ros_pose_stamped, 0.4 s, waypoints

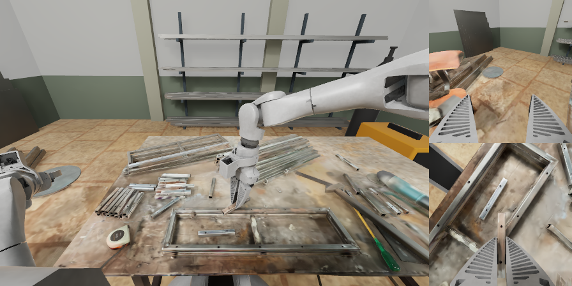R 225 -56 71, -7 11 -99, 82 57 1, 15. L 242 658 162, 67 60 -44, 66 -75 -3, 119. Base. Camera -240 26 565, 89 0 -46, 0 -100 1
right_pose: {position: {x: 0.2252, y: -0.0562, z: 0.0713}, orientation: {x: -0.461, y: -0.885, z: -0.032, w: 0.054}}
right_gripper: {position: 0.0148}
left_pose: {position: {x: 0.2423, y: 0.6580, z: 0.1619}, orientation: {x: -0.796, y: -0.292, z: -0.492, w: 0.199}}
left_gripper: {position: 0.1190}
base: {forward: 0.0000, left: 0.0000, turn_left: 0.000}

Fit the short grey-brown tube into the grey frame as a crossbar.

right_pose: {position: {x: 0.1954, y: -0.0810, z: 0.0759}, orientation: {x: -0.260, y: -0.964, z: -0.020, w: 0.051}}
right_gripper: {position: 0.0000}
left_pose: {position: {x: 0.2421, y: 0.6579, z: 0.1620}, orientation: {x: -0.796, y: -0.293, z: -0.491, w: 0.199}}
